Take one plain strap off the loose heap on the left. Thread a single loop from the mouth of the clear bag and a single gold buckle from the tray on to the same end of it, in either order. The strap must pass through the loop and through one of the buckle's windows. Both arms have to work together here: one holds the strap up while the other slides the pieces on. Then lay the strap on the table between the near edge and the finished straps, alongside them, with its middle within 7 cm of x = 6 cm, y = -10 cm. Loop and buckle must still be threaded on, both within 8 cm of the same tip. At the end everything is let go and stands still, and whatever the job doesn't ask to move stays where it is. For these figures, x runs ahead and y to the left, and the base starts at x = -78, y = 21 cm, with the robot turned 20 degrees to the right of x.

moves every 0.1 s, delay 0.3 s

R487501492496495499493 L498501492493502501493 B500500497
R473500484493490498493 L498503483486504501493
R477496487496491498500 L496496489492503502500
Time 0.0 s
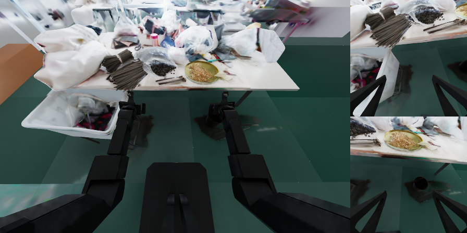C560 R572631349510555583599487497100e575606231 L435630350490555583598517500099e427605233

R477498484495491498492 L492493489492504503493
R473499481493489498492 L495500482485505502493
R477497485496491499500 L493496488491503503500
R476498485495491499493 L493495489492503503492
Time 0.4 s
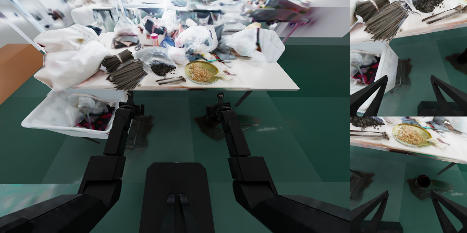C560 R565632345503561579599486506092e575606230 L434631347492565575598517495092e425605233

R473499482493489498493 L497499483486505502492
R476497486496491499495 L495496490492504502500
R475498484495491499492 L493494492492504503493
R472500480492488498492 L496496487487505502493
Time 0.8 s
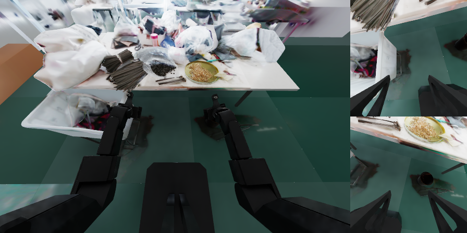C560 R555632339495570571596484522078e577606228 L433633339495581559597517485080e420603234

R476498485495491499500 L495494493492503503500
R477498485496491499493 L494494493492503503493
R471500481493489499492 L497497486487505502493
R475499485495491500495 L496496492492504502500
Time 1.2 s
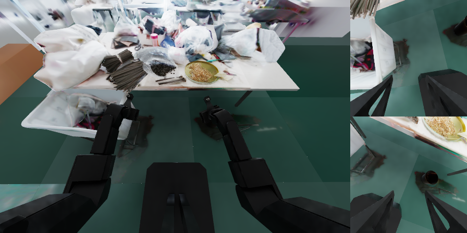C560 R547633333488576564592485536067e577605229 L431634333497589545596515477070e416601234

R474497486495491499492 L493495492491504503492
R470497482493489499493 L496498485486505502492e479487510
R472494488496491500500 L495498492491504502500e477486510
R473494489496491500492 L489498491490504505493
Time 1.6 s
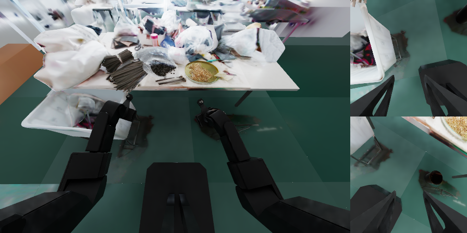C560 R538634327483583554586486549057e578605229 L429633328496595530595513470062e412599237

R467494486494488500492 L494501484485505503493
R470492492497491501500 L490501489489506506500
R472491494497492501493 L483500490491505507493
R474493491495491499493 L495503487489503502493e472462525
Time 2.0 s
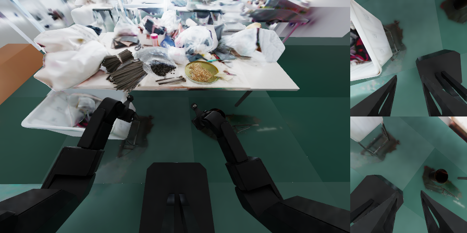C560 R530636319480589541578490561045e577605230 L430632322500599514593505464050e402592241

R471492492496491500500 L497504486488506504500e475462528
R479493497499494502500 L486499495494503506500
R483495498499495502492e501498511 L492500496495501503492
R486496497498496500492e502498513 L498503492494502501492e493485511
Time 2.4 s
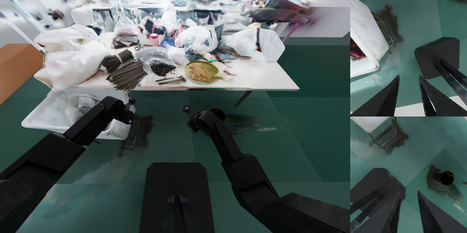C560 R522636314478592532571493570034e575606233 L429633318498600499591501458041e388578250

R486496497498495499500 L495502493494502502500
R491498498498496499500 L489499496496501504500
R491498499499497500500 L493501496496500502500e494485510
R490498499499497500500 L495501495496501502500e494484512
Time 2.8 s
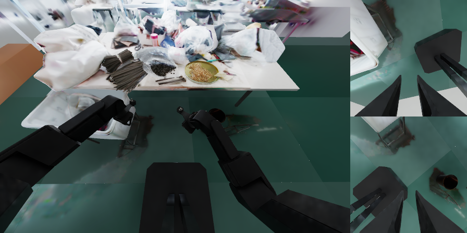C560 R514634311474593526565497576026e573606236 L427633315494599490588500453033e384570257

R490498498498497500500e505496513 L491500497497501503500
R489497499498496501500e506496515 L494501496497501502500
R494497501500496499500 L496502496497501502500e496487510
R499500502 L496501498e496487509
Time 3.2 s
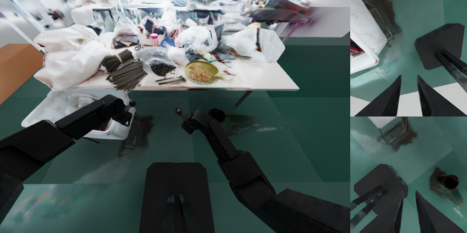C560 R512635309474594522563499578026e573605238 L426632313493599485588499452033e382564260

R499500502 L492499501
R499500502 L495500500
R499499502 L496501499
R499499502 L496501499
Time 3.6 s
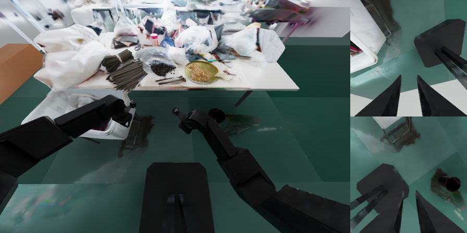C560 R510634309473594520560500580026e574605240 L426633312492598481587498451033e381561263

R499499503 L496501500
R499499502 L497501500
hold
hold
hold
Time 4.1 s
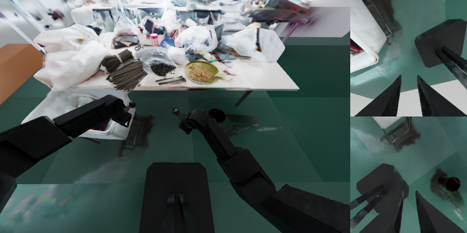C560 R510634309473594520560500580026e574605241 L425633312491598481587499451033e381561263

B505500500
B510500500
B515501500
B519501500
B520501500
B520501500
B520502500
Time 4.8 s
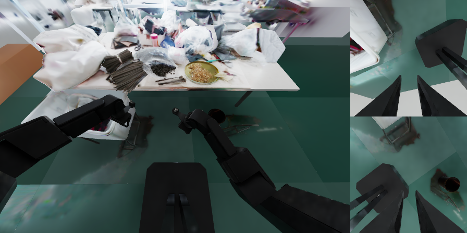C560 R512635310473594520559500581026e577606242 L427634312491598482588499452033e384562262

B520502500
B520502500
B520502500
B520502500
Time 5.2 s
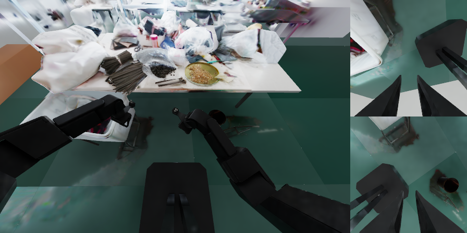C561 R510636310473594520558500581026e576607244 L425635312491598481588499453033e383563262

B520502500
B520502500
B520502500
B521502500
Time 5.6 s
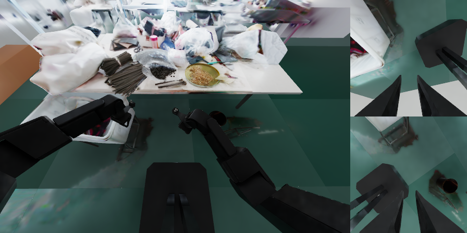C561 R511635309473594520558500581026e576606242 L426634311491598481588499453033e383562261

B521502500
B521502500
B520502500
B520502500
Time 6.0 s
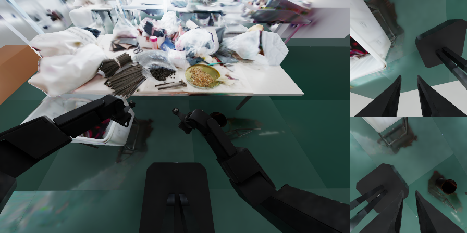C560 R511633310473594520558500582026e578604244 L426632311491598481589499454033e384560260

B520502500
B520502500
B520502500
B520502500
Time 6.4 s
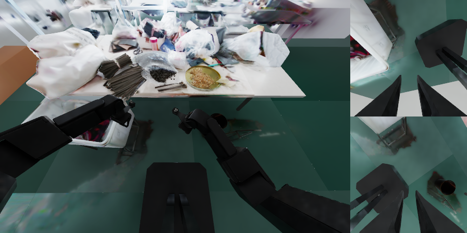C561 R510636305473594520559500581026e575606238 L425635307491598481588499453033e382563258

B520502500
B520502500
B520502500
B520502500
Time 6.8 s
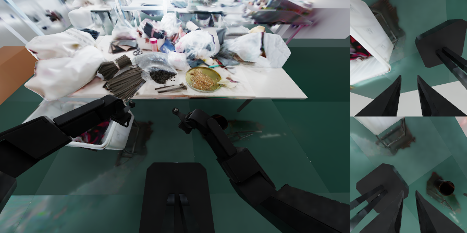C560 R512636309473594520558500582026e578607242 L427635309491598481589499454033e384563259

B520502500
B520502500
B520502500
B521502500
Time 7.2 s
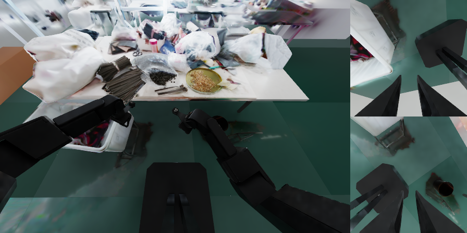C560 R511635309473594520558500581026e577605242 L426634310491598481588499453033e384562260

B521502500
B521502500
B520502500
B520502500
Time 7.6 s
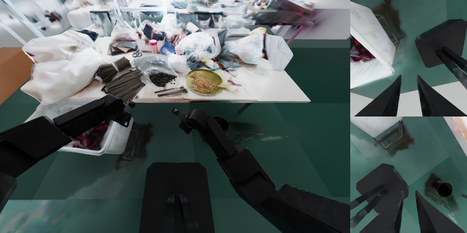C561 R512637311473594520558500581026e578608244 L427636312491598481588499453033e384564262

B520502500
B520502500
B520502500
B520502500
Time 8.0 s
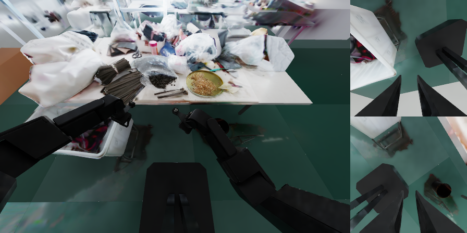C561 R513640309473594520558500581026e578610242 L428639311491598481588499453033e385567261

B520502500
B520502500
B520502500
B520502500
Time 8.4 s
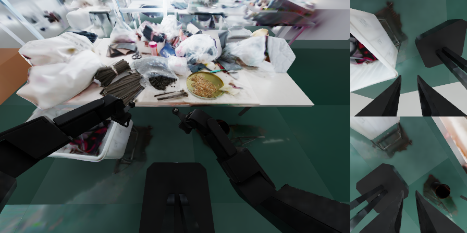C561 R509635307473594520558500581026e575606240 L424634308491598481589499454033e382562258

B520502500
B520502500
B521502500
B521502500
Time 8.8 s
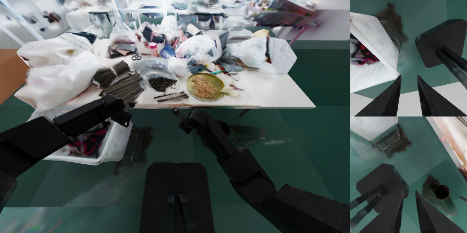C561 R511636309473594519557500582026e578607243 L426635309491598481589499454033e384563259

B521502500
B520502500
B520503500
B520503500
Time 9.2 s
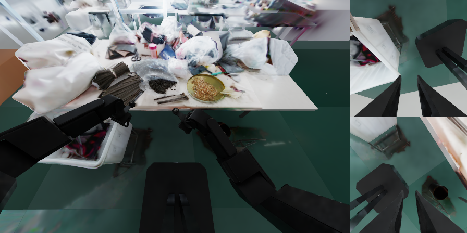C560 R512634310473594520558500581026e578605244 L427633312491598481588499453033e385561261

B520502500
B520502500
B520502500
B520502500
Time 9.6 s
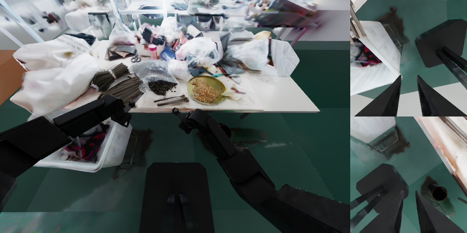C561 R513636308473594520558500582026e580607242 L428635308491598481589499454033e386563258

B520502500
B520502500
B520502500
B520502500
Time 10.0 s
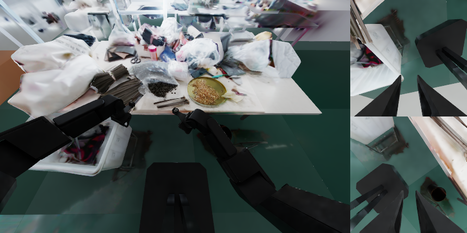C560 R514635308473594519557500582026e581606243 L429634308491598481589499455033e387562257

B521502500
B521502500
B521502500
B520502500
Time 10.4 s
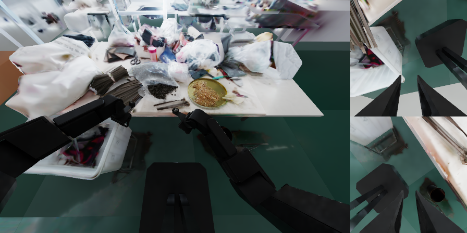C561 R511636307473594520558500581026e577607241 L426635308491598481589499454033e384563258

B520502500
B520502500
B520502500
B520502500
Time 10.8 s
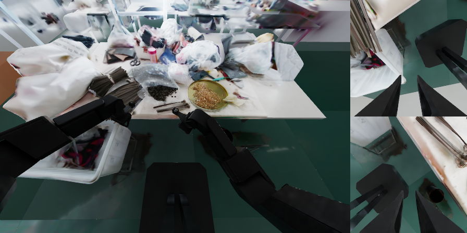C561 R511636310473594520558500581026e577607243 L426635311491598481588499453033e383563261

B520502500
B520502500
B520502500
B520502500
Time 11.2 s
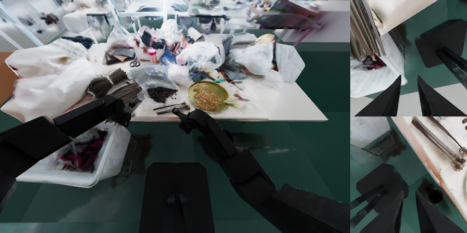C560 R510634311473594520558500582026e576605245 L425633312491598481589499454033e382561261

B520502500
B520502500
B520502500
B520502500
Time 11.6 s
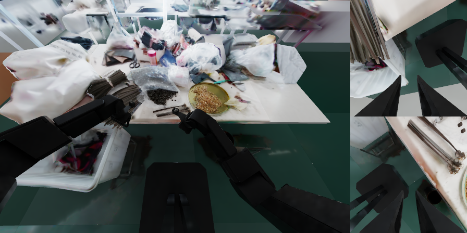C561 R514635311473594520558500581026e580605244 L429634312491598481588499453033e386562262

B521502500
B521502500
B521502500
B520502500
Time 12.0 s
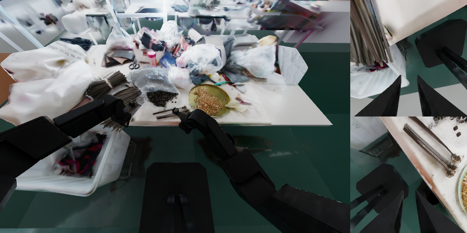C561 R513636307473594520559500581026e578607240 L428635309491598482588499453033e385563259

B520502500
B520502500
B520502500
B520502500
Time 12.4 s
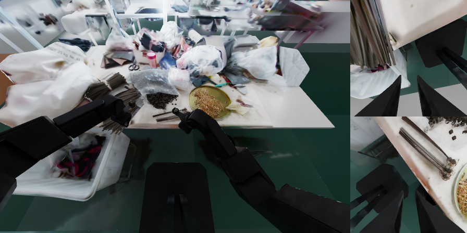C560 R513635311473594520558500581026e579606244 L428634312491598481588499453033e385562262

B520502500
B520502500
B520502500
B520502500
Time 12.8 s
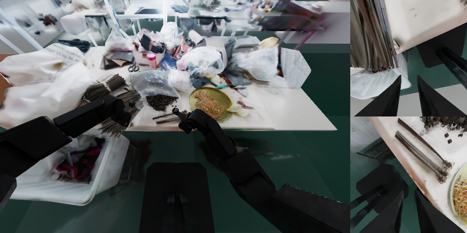C560 R513636309473594520558500582026e579606243 L428635310491598481589499454033e386563259

B520502500
B520502500
B520502500
B520503500
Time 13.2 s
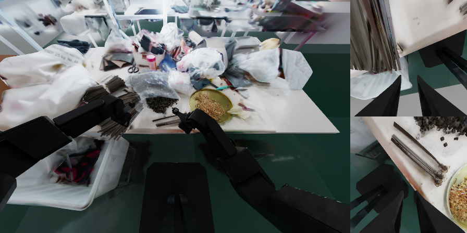C560 R510635315473594520558500582026e576605249 L425634316491598481589499454033e383562266

B521503500
B521502500
B521502500
B520502500
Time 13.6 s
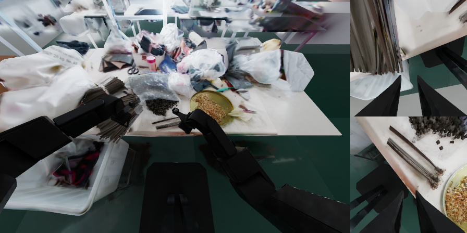C560 R513629311473594520558500581026e579600244 L428628312491598481589499453033e385556261

B520502500
B520502500
B520502500
B520502500
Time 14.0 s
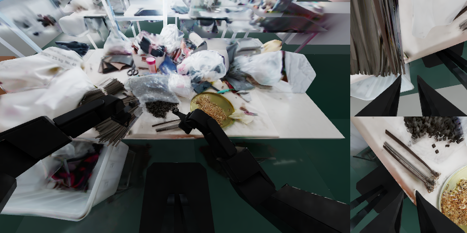C560 R513631306473594520558500581026e579602240 L428630307491598481589499454033e385558257

B520502500
B520502500
B520502500
B520502500
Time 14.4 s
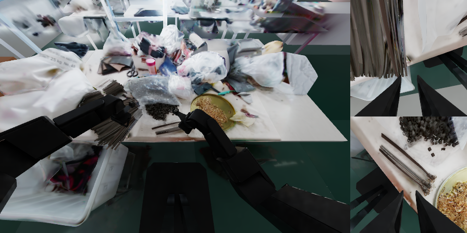C560 R513635311473594520558500582026e579606245 L428635312491598481589499454033e385562262

B520502500
B520502500
B521502500
B521502500
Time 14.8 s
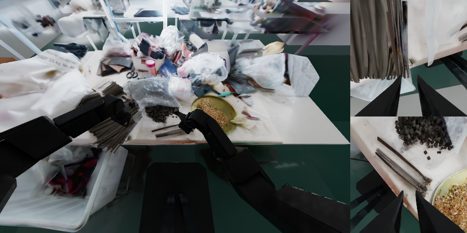C560 R512637310473594519557500582026e579608245 L427636310491598481589499455033e385564259

B521502500
B520502500
B520502500
B520502500
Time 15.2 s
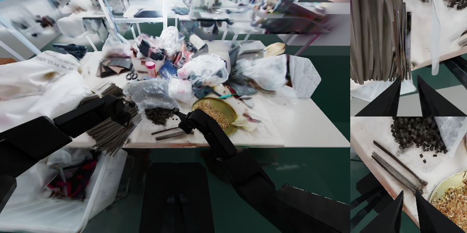C560 R509630311473594520558500582026e575601244 L424629312491598481589499454033e382557261

B520502500
B520502500
B520502500
B520502500
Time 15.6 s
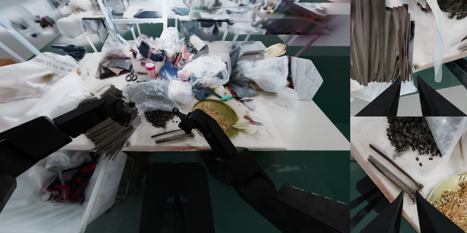C561 R510633308473594520560500580026e574604240 L425632310491598482588499452033e381560261

B520502500
B520502500
B520502500
B515502500
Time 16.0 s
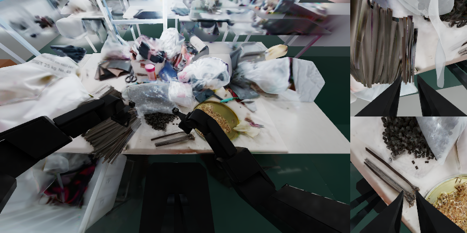C561 R508633309473594520559500581026e573604241 L423632311491598482588499452033e380560261

B511502500
B506502500
hold
hold
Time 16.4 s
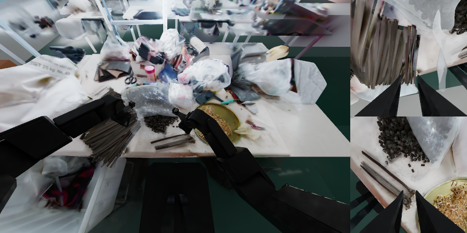C561 R507638310473594520558500582026e573609243 L422638311491598481589499454033e380565260

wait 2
R499502503497507497500 L499502498502501498500
R497503505494513495500 L498505495505501497500
R490503505493515496500 L494508490505501498500
R490503506493516495500 L493508487504502498500e488485493
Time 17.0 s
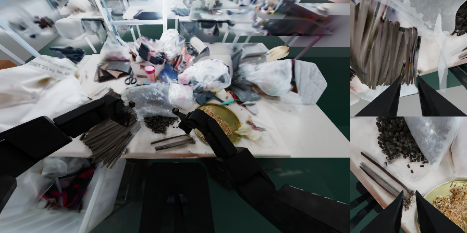C560 R513637309475595519559500580026e578608243 L427636310492598482589499454033e385564259

R495504507492516494500e531471566 L495506490505502497500e489483496
R501506508494510489500e537459581 L493504490505503498500
R508508509495511488500 L495503494506502498500
R500510503493512491500 L497507490505502497500
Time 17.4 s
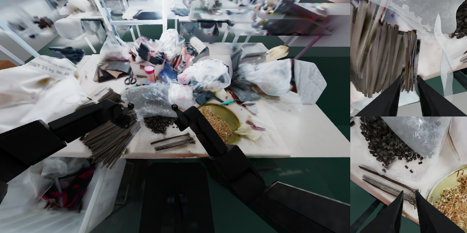C560 R509638310482598513578506562026e572607249 L427640308496599490588499453033e382562256

R495510501499513495500e492483530 L497509489503502498500
R498509507506514497500 L495508492
R495511502507515500500 L497508496
R491512499506515502500 L497510496
